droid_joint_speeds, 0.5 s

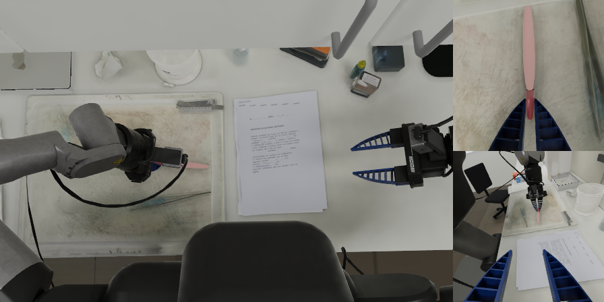R joints -22 -93 46 -86 16 -78 -22, 261 -262 246, -3 92 -39, 98 -4 -18, 46. L joints -70 66 -98 -106 -99 -40 -50, 305 175 24, -2 -25 -97, -99 11 -1, 12. Camera 129 4 1120, 18 0 -98, -2 -100 0

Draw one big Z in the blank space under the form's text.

[0.00, 0.00, 0.00, 0.00, 0.00, 0.00, 0.00, 0.55, 0.02, -0.02, 0.01, 0.03, -0.01, 0.01, 0.01, 1.00]
